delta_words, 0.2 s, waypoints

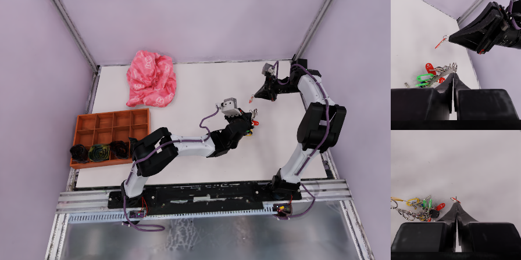R 274 789 594, -84 47 26, 30 2 95, 2. L 221 772 481, 41 14 90, 71 -67 -22, 2. Camera 947, 0 89 47, 100 0 0

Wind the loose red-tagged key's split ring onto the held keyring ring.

R right 0 close 2 L left 15 up 7 near 17 tipaway 1 ccw 2 tipright 2 close 2
